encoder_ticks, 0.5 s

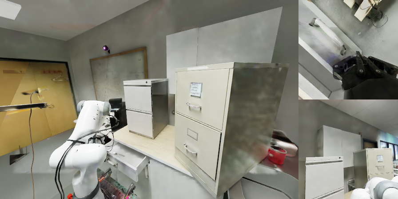R joints 37 46 14 -122 -73 148 77, 323 373 -111, 28 -19 -94, -57 75 -32, 0. Camera -176 -552 734, 81 54 -23, 54 -84 -5
2467,2570,2208,660,1223,3736,2922,0

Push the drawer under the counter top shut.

2531,2635,2154,802,1209,3588,2899,0
